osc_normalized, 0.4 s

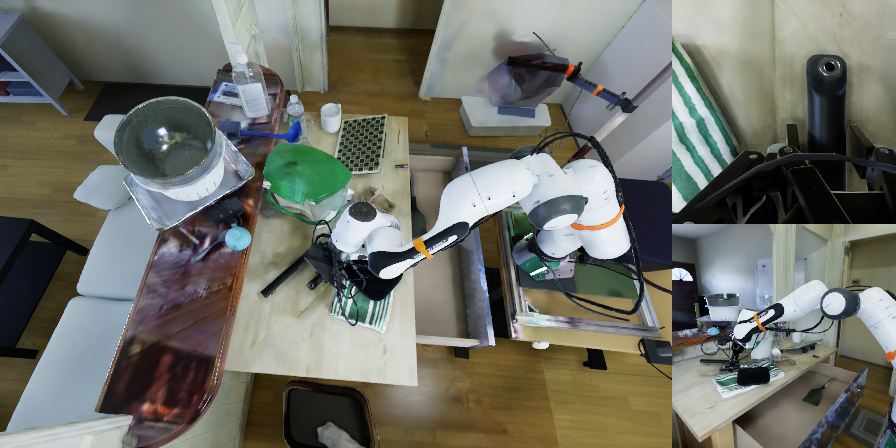R 782 205 19, 29 21 -93, 77 -63 10, 40. Camera 706 513 1014, 5 -45 -89, -99 -11 0

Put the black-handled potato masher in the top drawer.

[-0.002, -0.004, 0.001, 0.000, 0.000, 0.000, 0.09]
